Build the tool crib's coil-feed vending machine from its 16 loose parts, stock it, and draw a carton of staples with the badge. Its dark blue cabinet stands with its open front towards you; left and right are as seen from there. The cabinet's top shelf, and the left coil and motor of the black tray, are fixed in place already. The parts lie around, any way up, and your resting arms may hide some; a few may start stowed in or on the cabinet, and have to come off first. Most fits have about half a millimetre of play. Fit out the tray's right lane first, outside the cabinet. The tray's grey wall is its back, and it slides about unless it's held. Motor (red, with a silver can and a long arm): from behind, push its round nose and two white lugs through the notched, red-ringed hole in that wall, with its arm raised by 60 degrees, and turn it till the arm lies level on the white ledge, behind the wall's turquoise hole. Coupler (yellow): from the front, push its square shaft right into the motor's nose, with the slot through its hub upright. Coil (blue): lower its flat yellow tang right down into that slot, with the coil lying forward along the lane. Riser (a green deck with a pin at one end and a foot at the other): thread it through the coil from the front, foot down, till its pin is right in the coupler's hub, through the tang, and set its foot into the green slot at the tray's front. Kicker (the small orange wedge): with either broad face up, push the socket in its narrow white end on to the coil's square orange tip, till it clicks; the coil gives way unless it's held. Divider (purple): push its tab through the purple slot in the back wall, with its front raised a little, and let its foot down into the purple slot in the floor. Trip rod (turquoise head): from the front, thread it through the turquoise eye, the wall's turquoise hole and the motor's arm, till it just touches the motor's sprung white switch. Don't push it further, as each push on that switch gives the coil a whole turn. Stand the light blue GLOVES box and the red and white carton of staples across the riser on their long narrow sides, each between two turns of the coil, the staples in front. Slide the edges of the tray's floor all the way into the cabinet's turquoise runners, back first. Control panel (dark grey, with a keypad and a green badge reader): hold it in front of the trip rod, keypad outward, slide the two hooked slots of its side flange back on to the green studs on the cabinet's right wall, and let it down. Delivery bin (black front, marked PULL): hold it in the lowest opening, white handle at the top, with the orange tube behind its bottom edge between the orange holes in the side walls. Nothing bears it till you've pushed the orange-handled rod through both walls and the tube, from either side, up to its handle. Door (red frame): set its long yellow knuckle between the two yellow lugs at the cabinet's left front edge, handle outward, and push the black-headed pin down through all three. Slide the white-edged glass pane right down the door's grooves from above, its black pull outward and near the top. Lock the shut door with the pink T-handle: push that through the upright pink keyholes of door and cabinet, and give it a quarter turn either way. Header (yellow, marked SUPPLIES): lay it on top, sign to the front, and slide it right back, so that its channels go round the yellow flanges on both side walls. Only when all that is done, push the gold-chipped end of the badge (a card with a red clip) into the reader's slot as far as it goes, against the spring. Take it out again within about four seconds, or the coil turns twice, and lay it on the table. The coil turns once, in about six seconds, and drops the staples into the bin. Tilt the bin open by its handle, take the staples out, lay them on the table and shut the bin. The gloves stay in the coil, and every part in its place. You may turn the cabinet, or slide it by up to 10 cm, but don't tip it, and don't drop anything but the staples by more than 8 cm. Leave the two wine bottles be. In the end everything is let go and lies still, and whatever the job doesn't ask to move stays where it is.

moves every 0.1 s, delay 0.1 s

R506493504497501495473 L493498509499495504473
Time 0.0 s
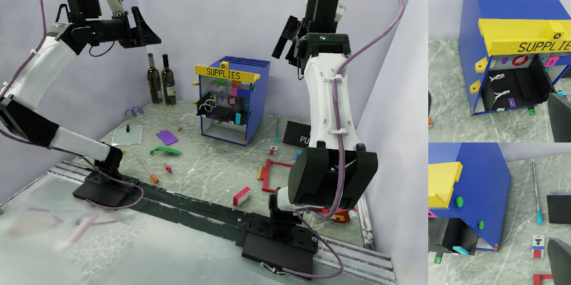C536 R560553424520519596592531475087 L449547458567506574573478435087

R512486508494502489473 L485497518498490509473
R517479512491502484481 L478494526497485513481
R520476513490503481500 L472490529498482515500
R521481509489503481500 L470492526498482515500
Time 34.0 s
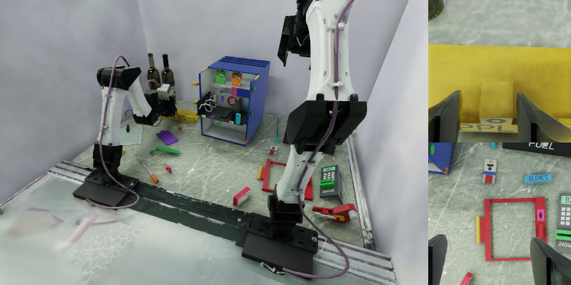C536 R561555419524561576595502469060 L446645531533512594594500467039

L501502500
hold
L501502500
hold
hold
L499502500
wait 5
R493512506501501499474 L497500493
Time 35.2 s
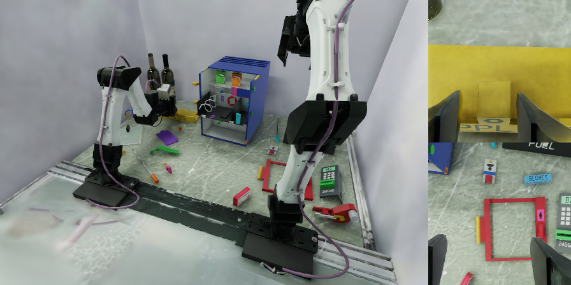C536 R561555419524561576595502469060 L446645530533512594594500467039

R485524513502502499474 L495498486
R480532518504503498481 L492496479
R486516518507504499500 L494493484
R490511522510506499500 L494488484
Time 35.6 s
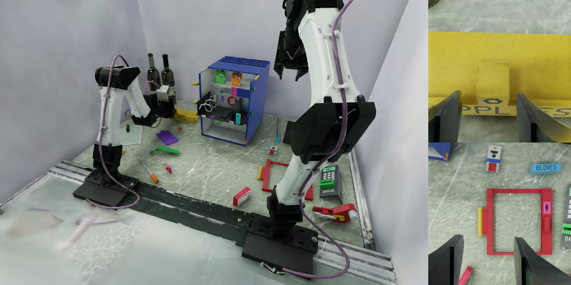C536 R555566420522564573596500471035 L445646526533515593594500467039

R490512525511507498500 L494487483
R483523525510506498500 L492487477
R487515520508505498500 L494488483
R489513521510507499500 L498482480500500500500
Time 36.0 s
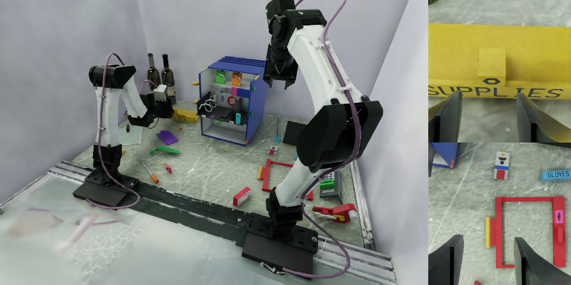C536 R550574425524562575595499470035 L444643521533514593594500467039

R489513523511507499500 L501478474498501501500
R483523524509506498500 L503475465496501501500
R487516519508505499500 L502482473496501501500
R487515520509506499500 L502490473493500502500
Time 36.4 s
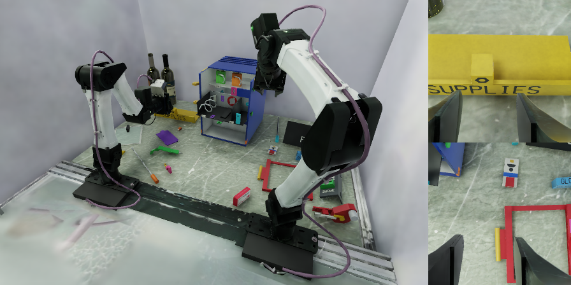C536 R545582430526558577595499468035 L445631513535511593594500465039

R487517522509507499500 L503500470488499504500
R482526523508506498500 L505500463486499505500
R486519519507505499500 L504499470489499504500
R486520521507506499500 L503501471488499504479
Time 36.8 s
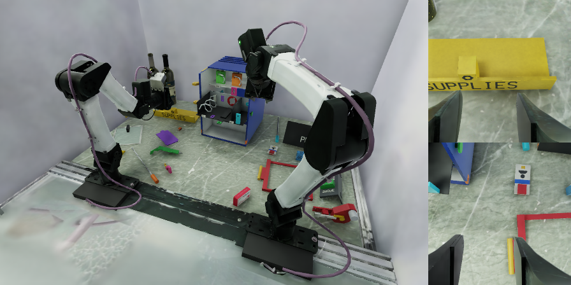C536 R540590434528555579594499466035 L448622505537512592593501463039

R485521522508506499500 L503509470485498505479
R481528524508506498500 L508504465483499506484
R484524519506505498500 L506499473488498504500
R485522519506505498500 L508494476488498504500
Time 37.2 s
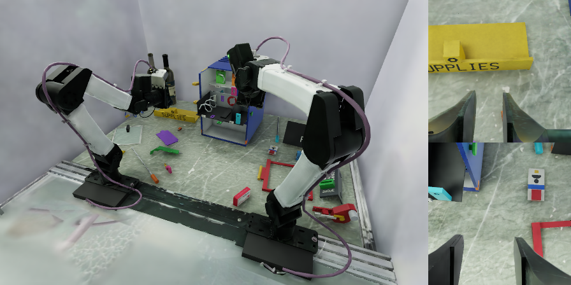C536 R535598439531552580594499465035 L451618495539520590592501460018

R485520520508506499500 L509494477487497505500
R481527522508506498500 L514491471486498506500
R485524517506505498500 L510491478489497504500
R485525517506505498500 L510493478488497505500
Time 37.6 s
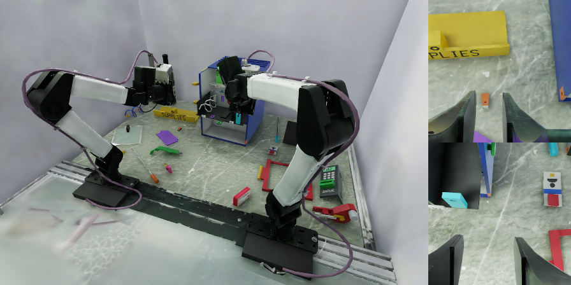C536 R529607445533549581593499463035 L457611487540527587591501458018

R485522518507505498500 L512498478486496506500
R481527521508506498500 L519494474485497507500
R484524516506505498500 L515496480488497505500
R491514509505504498500 L517503485486496507500
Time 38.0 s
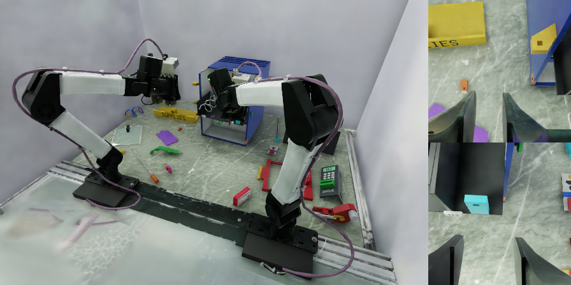C536 R524616450535547581592499461035 L464604479542535584589500455018

R499500504505504499500 L520511488484496509500
R502495502505504499500 L528508488484497509500
R502497500503503499500 L524507488487497507500
R502498499503503499500 L516512496489496506500
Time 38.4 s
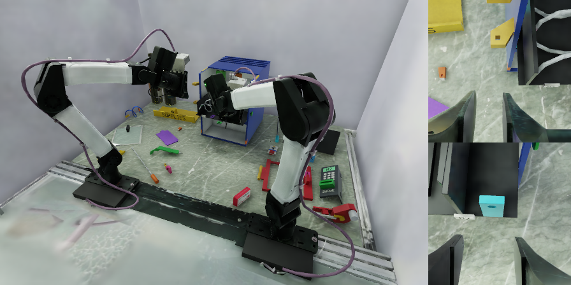C536 R522618452536545582592500460035 L473602474541546579589500454018

R501500498502502499500 L511518504491495506500
R501501498 L512519508492496506500
R501501498 L513517508494497505500
L512512507495498504500
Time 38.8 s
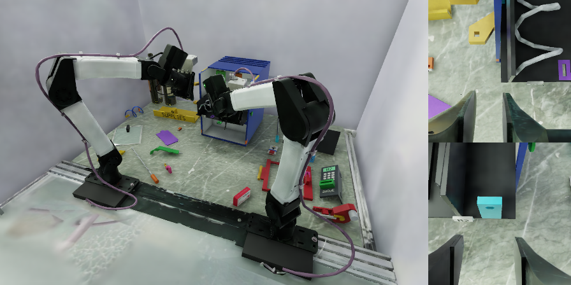C536 R523617452538543582591500458035 L478605474538553576589500455018

L511508506496498502500
L510507506496498502500
L510509505496498502500
L510510505496498502500
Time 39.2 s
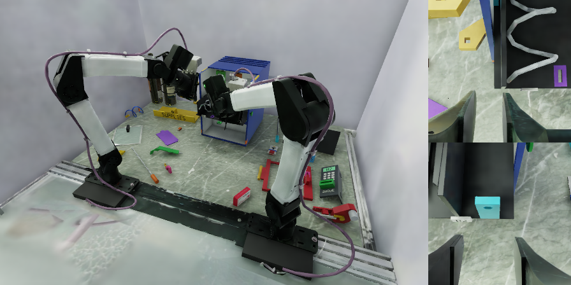C536 R523618452538542582591500458035 L481606476537556574589501455018

L510510504496499502500
L508509503497499502500
L506507502497499501500
L504506502497499501500
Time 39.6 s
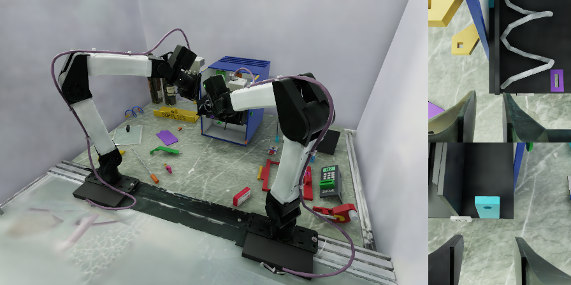C536 R523618451538542582591500458035 L483608476536557574589501455018

L504506502498498501500
L504506502
L503507502498499501500
L502506502
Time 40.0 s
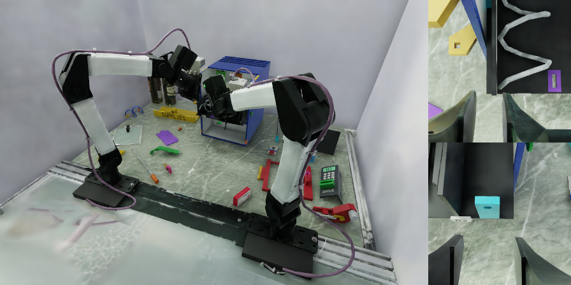C536 R523618451538542582591500458035 L484608476536557573589500455018

L500503502
hold
hold
hold
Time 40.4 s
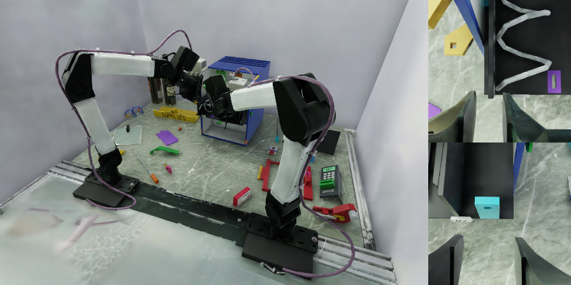C536 R523617451538542582591500458035 L484609477536559573590501456018

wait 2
R502503506 L502503505
R504506511 L505506510
R506507516 L507508513
R507510517 L508506515501499499500
R508512517498501499500 L508501516502500497500
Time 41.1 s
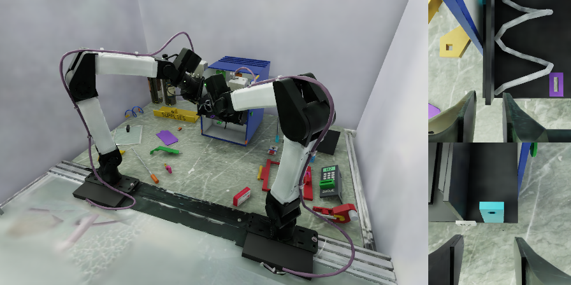C536 R523617453537542583591502459035 L485612478534561572590502456018

R506512513 L508496513503500496500
R504511512 L507495512503500496500
R504508513 L508497513503501496500
R505508515 L509498515503500496500
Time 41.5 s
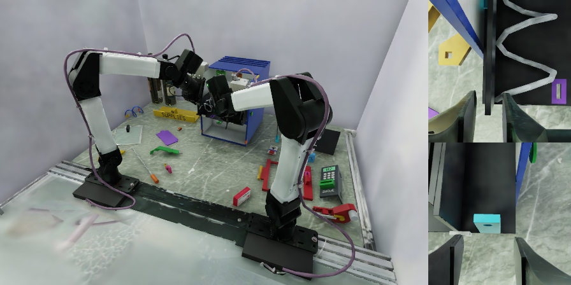C536 R524619455538542582591502458035 L485613479533561572590502457018

R506508515 L510499517503500496500
R505506514 L511500518504500496500
R504504512 L511499518504500496500
R502503510 L510499517504500495500
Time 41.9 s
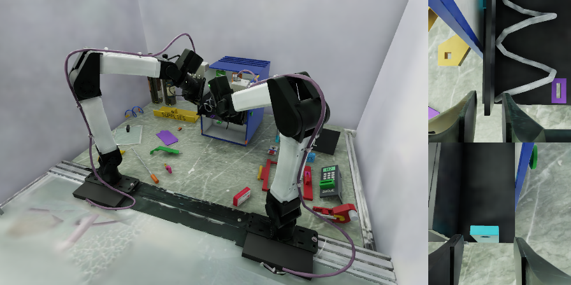C536 R525620457538543582591501458035 L486613479533562571590502456017

R502503509 L510499517504499495500
R502503509 L510499517504499495500
R502503508 L510499517504499495500
R502502507 L510500517504499495500
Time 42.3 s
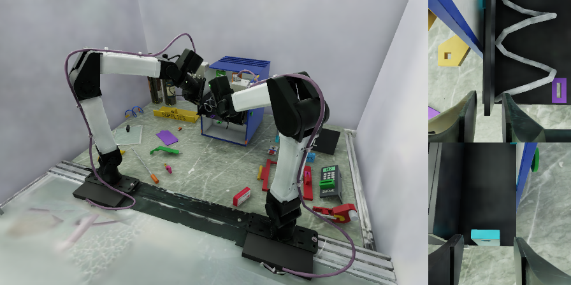C536 R526621458538543582591501458035 L486613479533562571590503456017

R500498506 L510499517504499495500
R499494504 L510499517504499495500
R499495503 L510499517504499495500
R499497501 L510499517504499495500
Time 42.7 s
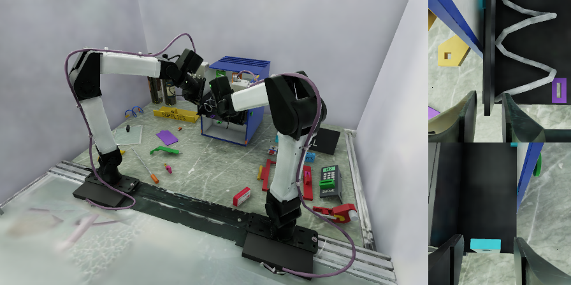C536 R526622459538543582591500458035 L486613479533562571590503456017

L510499517504499495500
L510500517504499495500
R500500500501500500466 L510499517504499495483
R500500500501500500466 L510499517504499495483
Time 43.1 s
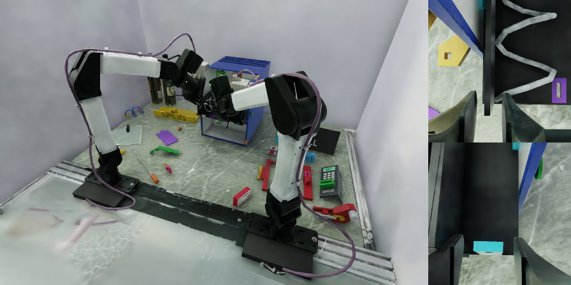C536 R526621460538543582591500458029 L486613479534562571589502455014

R500501500500500500478 L508499518505498496490
R500501500501500500483 L507498517504499495500
R500500500501500500483 L507498516504499495500
R500500500501500500483 L508498515504499495500
L508498514504500495497
L508498515504500495497
L508498514504500496497
L508498514504499495497
L508498514504499495497
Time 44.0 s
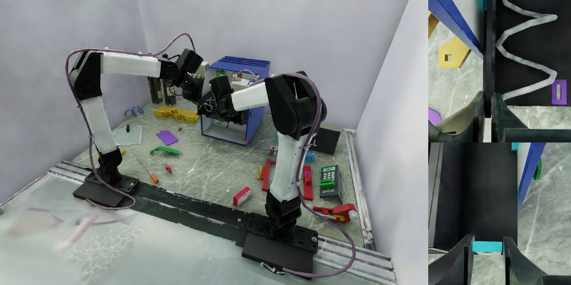C536 R526621460538543582591500458018 L486613480534562571590502456004

L508498514504499496497
L508498514504500496497
L508498514504500496497
R498501496 L506497511504500496497
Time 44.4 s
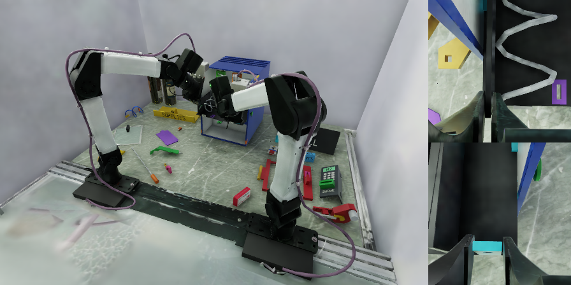C536 R526621460538542582591500458018 L486613480534562571590502456004

R497500493 L505497508504499496497
R497500491 L504497506504499496497
R497500489 L503497504504499496497
R495500486 L501497501504500496497
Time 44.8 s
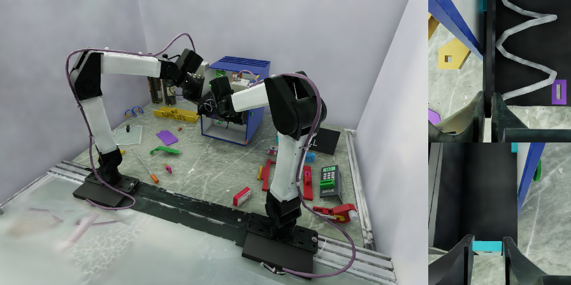C536 R526621460539541583591500458018 L486613480534562571590502456004

R495500484 L500497499504500496497
R494500482 L499497497504499496497
R492500479 L497497495504499497497
R500500500500500500490 L500500500500500500497
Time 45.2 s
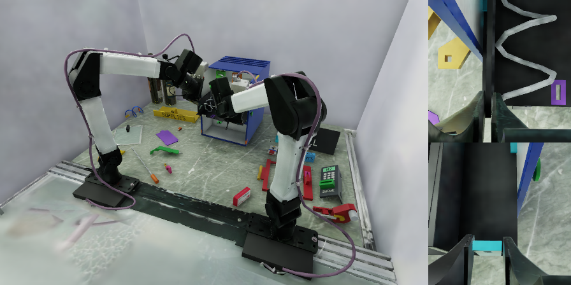C536 R526621460539540583590500457018 L486613480535561572590501456004

hold
hold
hold
hold
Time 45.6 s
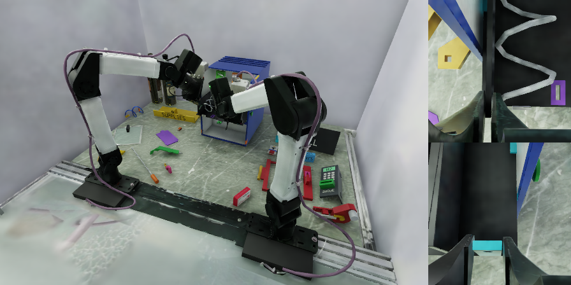C536 R526621460539540583590500457018 L486613480535561572590500456004

R497500497 L499500497
R496500494 L498500495
R496500493 L497500493
R495500490 L495500491
R494499488 L494500488
R493499487 L493500487
R492499485 L492500485
R492499484 L492500484
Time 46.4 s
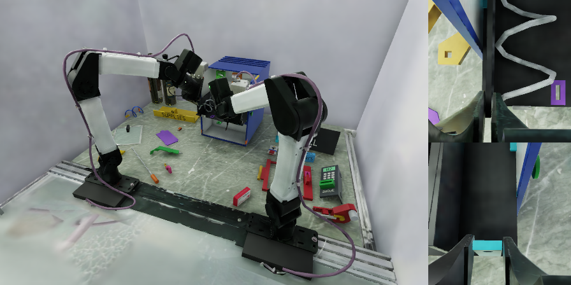C536 R526621459539539583590500457018 L485613479534561571590501456004

R492499484 L492500485
R492499484498499501490 L492500485500500500497
R492499485 L492500485
R492499485 L493500485
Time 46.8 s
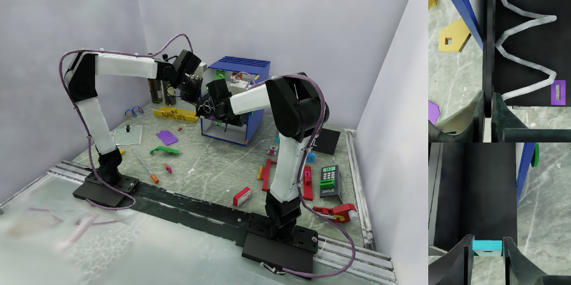C536 R525621456539540583590500457018 L484613476534562571590501456004

R492499485 L493500485
R492499485 L493500485
R493499486 L493500486500499500497
R494499488 L494500488
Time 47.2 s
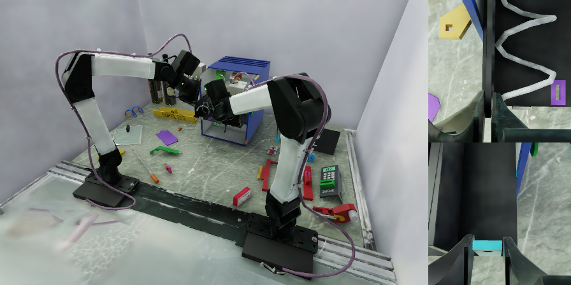C536 R523621454539540583590500457018 L483613474534562571590501457004

R495499490 L495500491
R495499492 L496500492
R495499493 L496500493
R496499493 L496500493
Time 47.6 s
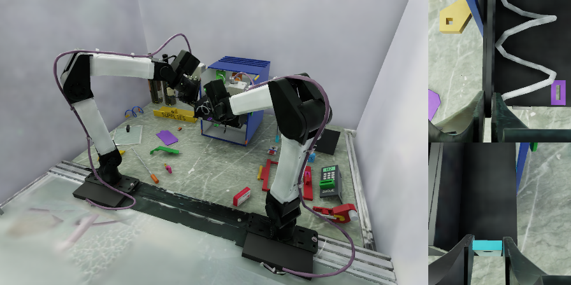C536 R523621453539541583590500457018 L483613473533562571590501457004

R496499493 L496500493
R497500495 L497501495
R498500498 L499501498
L500500500
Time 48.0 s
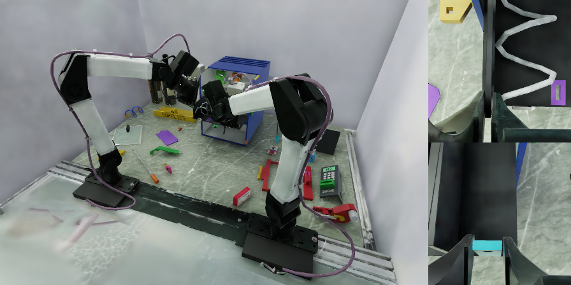C536 R522621451539541583591500457018 L482613471533563571590501457004

hold
hold
hold
hold
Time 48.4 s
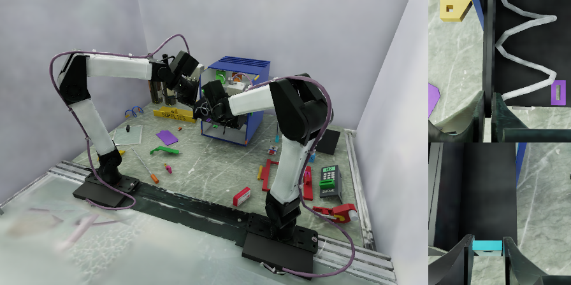C536 R522621451539541583591500457018 L481613471533562571590501457004

hold
R498497498 L499497499
R497495496 L498495496
R496494493 L497494494
R495493491 L496493492
R496493492 L496493493
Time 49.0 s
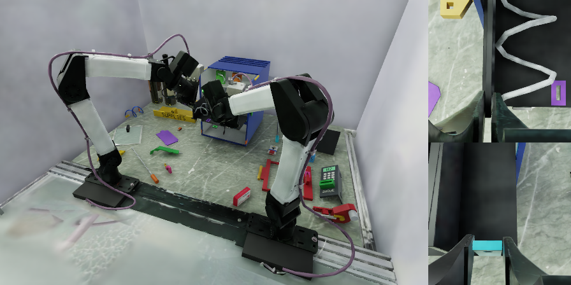C536 R522620450539541582591500458018 L481613470533562571590501457004

R495492492 L496493493
R495493492 L496494493
R496493493 L496494493
R497493495 L497495496
